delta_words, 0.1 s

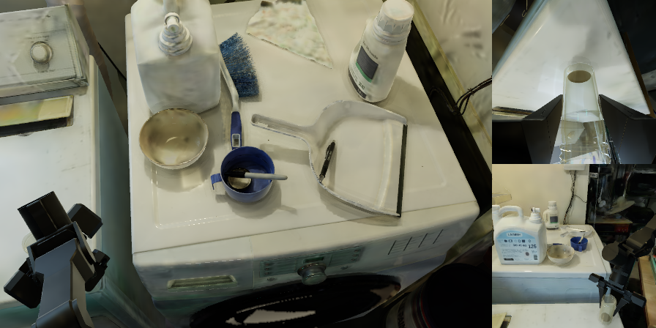R -376 800 272, -56 78 30, -49 -2 -87, 40. Camera 784, 0 86 50, 100 0 0

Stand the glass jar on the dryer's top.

R down 4 tipaway 0 close 7
